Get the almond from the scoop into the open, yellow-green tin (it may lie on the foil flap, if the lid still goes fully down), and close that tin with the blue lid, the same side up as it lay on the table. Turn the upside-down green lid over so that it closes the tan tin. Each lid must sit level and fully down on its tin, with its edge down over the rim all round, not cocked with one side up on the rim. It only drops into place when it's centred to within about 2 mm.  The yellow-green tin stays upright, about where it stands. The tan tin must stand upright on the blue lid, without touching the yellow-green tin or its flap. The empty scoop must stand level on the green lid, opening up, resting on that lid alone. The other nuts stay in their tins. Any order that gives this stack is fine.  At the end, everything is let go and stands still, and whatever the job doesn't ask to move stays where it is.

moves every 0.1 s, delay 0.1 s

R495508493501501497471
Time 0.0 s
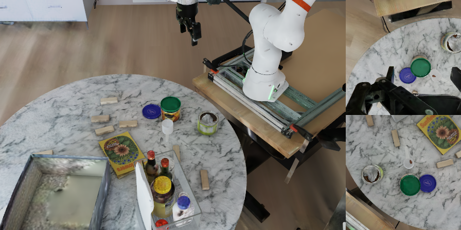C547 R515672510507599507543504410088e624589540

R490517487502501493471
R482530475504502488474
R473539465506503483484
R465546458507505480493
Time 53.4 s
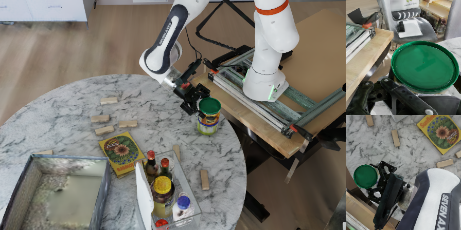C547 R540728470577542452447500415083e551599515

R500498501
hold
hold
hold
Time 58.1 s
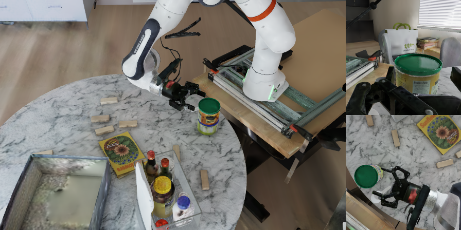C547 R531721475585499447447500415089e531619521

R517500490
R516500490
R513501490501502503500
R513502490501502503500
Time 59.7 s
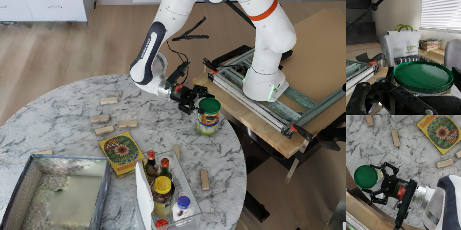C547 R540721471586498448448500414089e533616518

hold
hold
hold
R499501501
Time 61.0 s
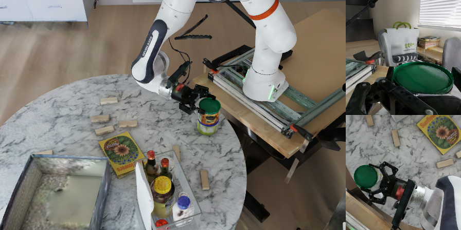C547 R540720470585501447447500415087e535614518

R499500500499500499460
R499500500499500499460
R499496500499500499460
R499492501499500500460
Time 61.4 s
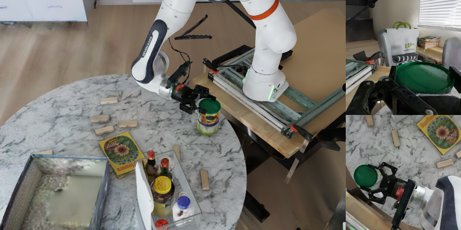C547 R540720470585501447447500415082e535614518

R498482501495500502490
R497473502492499504490
R495462503484499509490
R493455505478500514490
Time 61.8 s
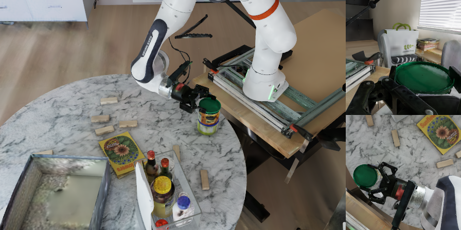C547 R540718470585499447447495415082e536614518

R493455506471500519490
R494457506467501522490
R497464506464500523490
R500470506462500524490
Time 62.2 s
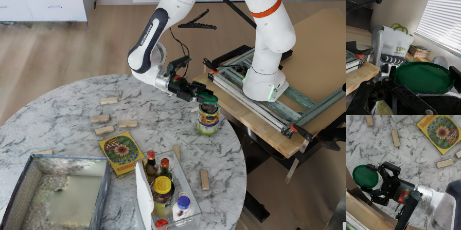C547 R536708470585500447451462422082e539609520

R503476506461499524490
R504479506461499524490
R505482506461499524490
R505484506462499524490
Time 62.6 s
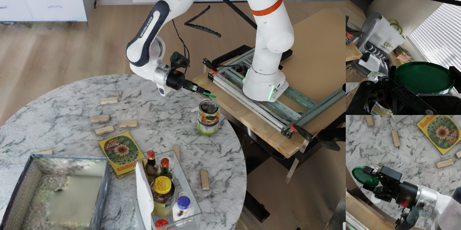C547 R535703471584499446464424445082e542606523

R505486506462498525490
R506487507462498525490
R507489507462498526490
R507492507462498526490
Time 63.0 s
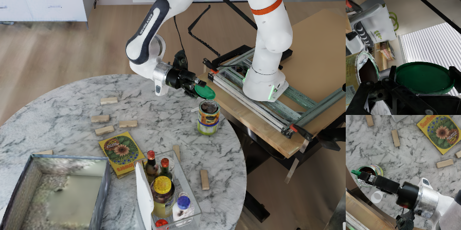C547 R534701470584498445486403481082e542606526

R508495507462498526490
R508498507462498526490
R508502506462498527490
R508506504462498527490
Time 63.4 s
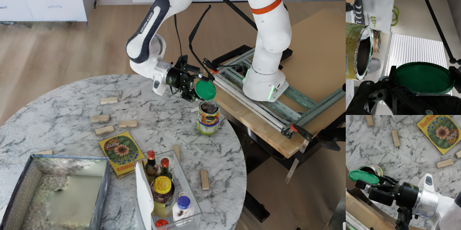C547 R535700471584498446510403520082e542606528

R508511503462499527490
R509514502462499527490
R509517502462499527490
R509519502461498526490
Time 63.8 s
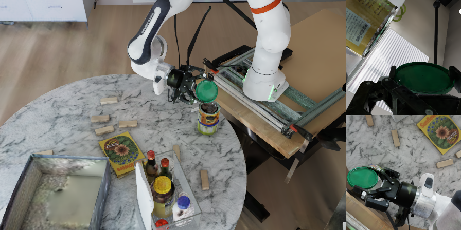C547 R536702470584498446534423554082e542607530

R509521502461498526490
R509523501461498527490e491512511
R509525500462499526490e490513512
R509526500464499525490
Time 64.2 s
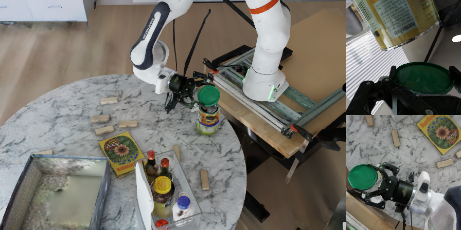C547 R538708469584498446549460577082e539610533

R509525500471498520490
R507524501477498516490
R505519502485498511490e492516524
R502515503491499508490e494515526
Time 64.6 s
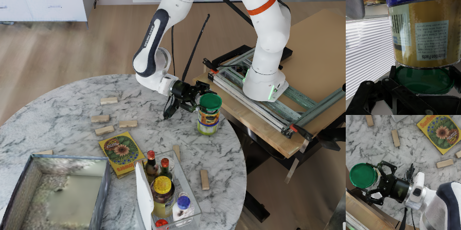C547 R541715468584498446553492584082e536614535

R500509503495499505490
R498505504497499504490
R499502504498499504490
R499501503499498504490
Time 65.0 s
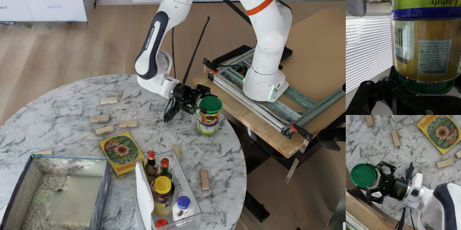C547 R541718468584497446554497584082e534618539

R499501503499498504490
R499501503499498504490
R499500503499498503490
R499500503
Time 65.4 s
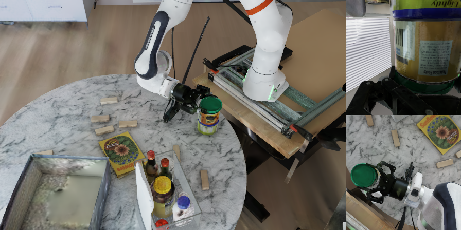C547 R541718469585499447553499585082e534618540

R499500502
hold
hold
hold
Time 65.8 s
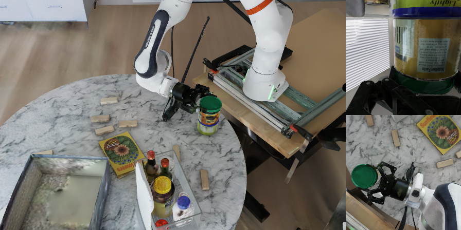C547 R541718469585500447553500585082e534618541

hold
R499501499
R498501499
R498502499
R499503499e498508514
R499505500e498510517
R499506500
R499506500
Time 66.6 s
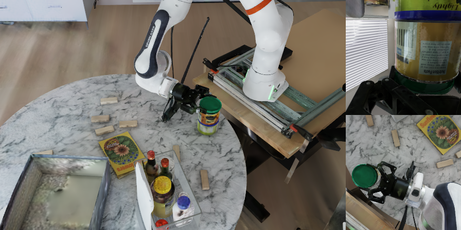C547 R541719469586501448552502586082e534619543

R499506500502501498490
R499504499e498510514
R499502499e499508512
hold
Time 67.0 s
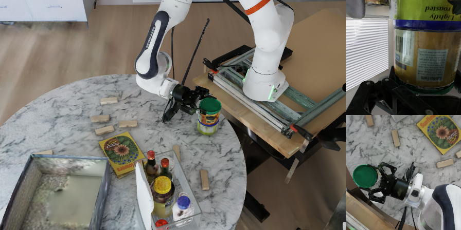C547 R541721470585501448552502585082e534621546

R499499499502501498490
R499500499502501498490
R500500499502500498490
hold
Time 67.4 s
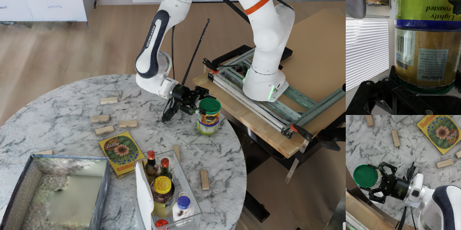C547 R540721469585500447553502585082e534622548

hold
hold
hold
hold
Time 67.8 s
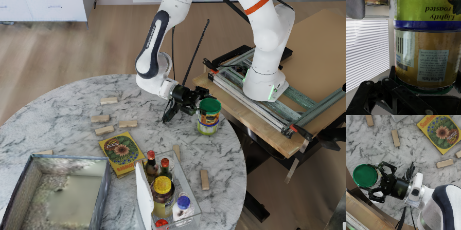C547 R540721469585500447553500585082e534622548

hold
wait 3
R500499500500500500514
R500499500500500500507
R500499500500500500507
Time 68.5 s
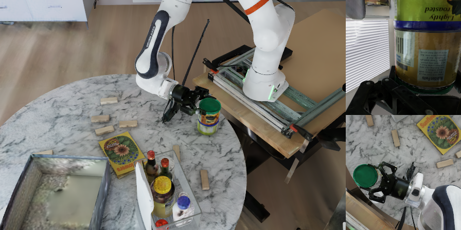C547 R540721469585500447553500585084e534622548

hold
hold
hold
hold
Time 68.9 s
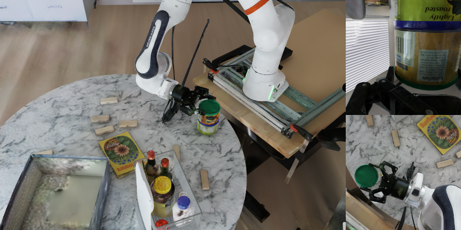C547 R540721469585500447553500585089e534622548

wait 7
Re501503506
Re501503506
hold
R501502500
R502503500
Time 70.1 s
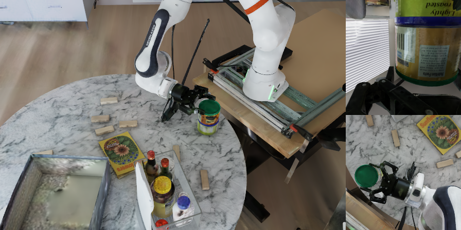C547 R540720469585500447553500585089e534622549

R503503499
R502502499
R501502499
hold
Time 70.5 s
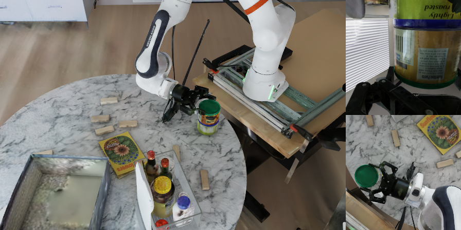C547 R540721469585500448553500585089e534623550

hold
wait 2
R495498504
R489496507
R481493513501500502500
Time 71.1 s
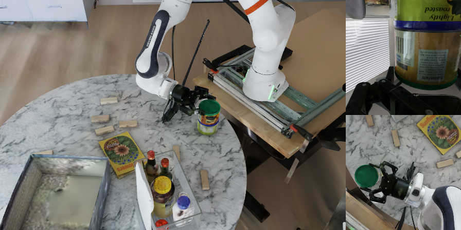C547 R540721469585500447553500585089e534623550

R474489518502500504500e507496510
R473484525506499509500e518479507
R475479531509499515500
R481481538514499521500
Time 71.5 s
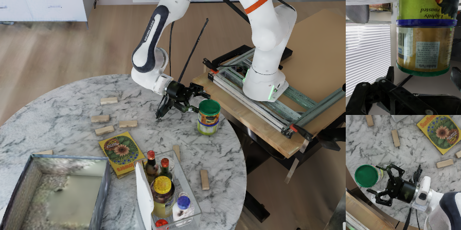C547 R534721473584507446554501584089e536621552

R488484542518498527500
R497493544521498531479
R505501545522498533479e572424456
R512510545522497534482e576429447
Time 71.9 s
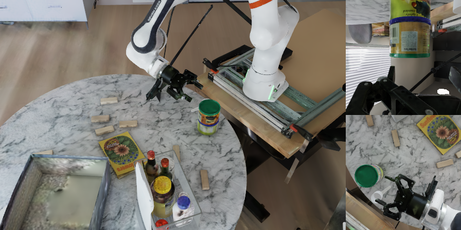C547 R527718484579533448555500584081e548608550

R515516545522497534491
R518525542521498533500
R519530538521497532500
R517527528516498525500
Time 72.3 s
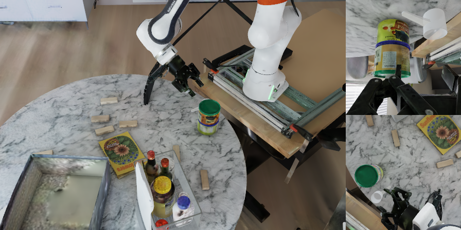C547 R528723494566562457554500584067e563593541

R515522519512498519500
R509514512507499512500
R504509506503499509500
R500503501500500506500
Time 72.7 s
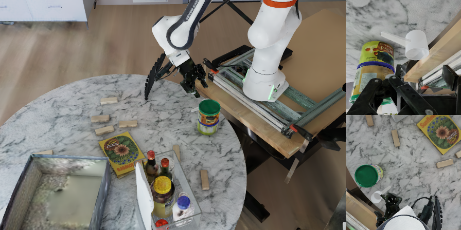C547 R533732501552580470553497585067e575587527

R497500497499500504500
R496498496498499503500
R495497496498499503500
R496496496498499503500
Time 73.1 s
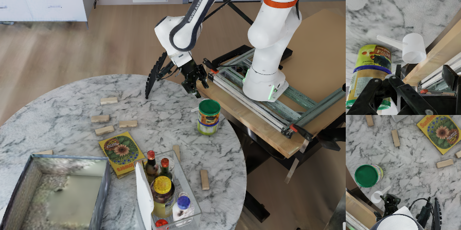C547 R534733502551581471553497585067e576586526

R496496496498499503500
R496496496
R498497498
R499498499
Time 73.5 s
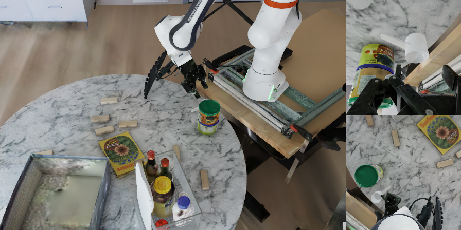C547 R533733501549582470553500585067e576586525

hold
hold
hold
hold
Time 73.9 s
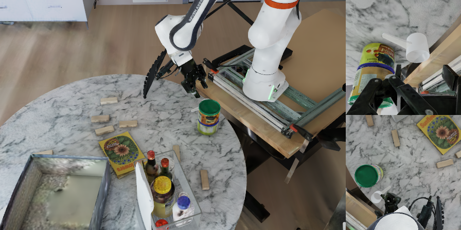C547 R533732501549582470552500585067e577586523

hold
hold
hold
hold
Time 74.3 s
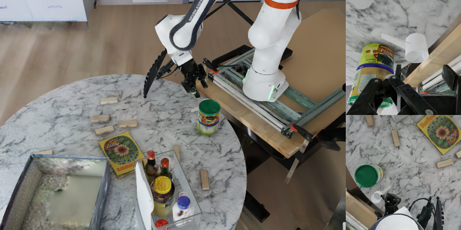C547 R533732501549582470552500585067e577586524

hold
R506509496
R511518493
R516526490
R518531488
R516529488
R513526489
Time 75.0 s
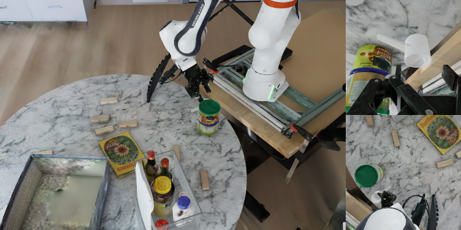C547 R537738499548582470552501585067e574587526

R509519492
R505515495
R502510498e488507519
R500507500e491505516
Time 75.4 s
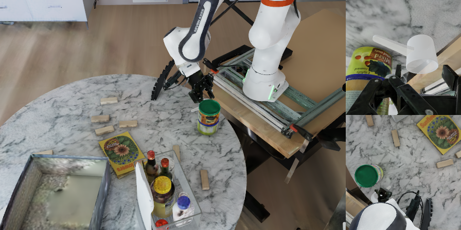C547 R541743497548582469552502585067e570588530

R498503501502501499460
R496500501501501500460
R496499501502500500460
R496499501502500500460
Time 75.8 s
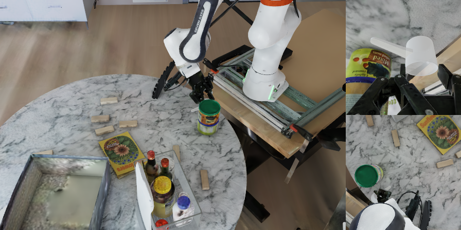C547 R541744497549581468553501585051e569589532

R496499500502500500460
R496499501502500500460
R497486504502500500460e515494493
R497474507e530488469
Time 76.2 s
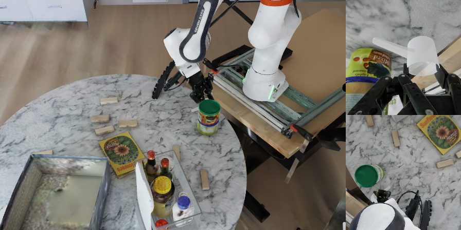C547 R541744496549581468553502585046e570589531

R498453510
R500438513
R499423506503498501490e586485432
R497411495502497503490e596490440
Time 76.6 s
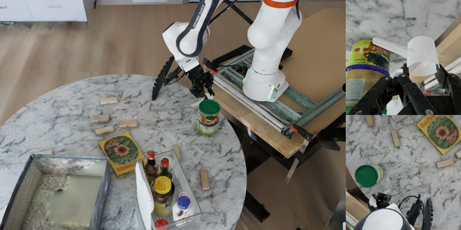C547 R541736499551580468555499584046e578586524

R495407478501497505490
R497414467500498505490
R501432454501499503490
R502447446e545504493
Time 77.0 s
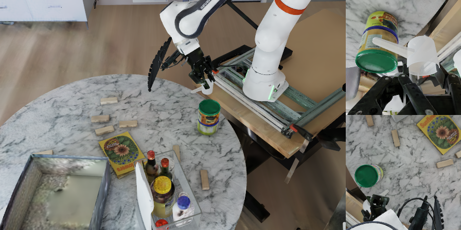C547 R539712493549582470552500585046e599584511

R502472442e518501504
R502491441
R501510454499502497490
R498525466499502497490
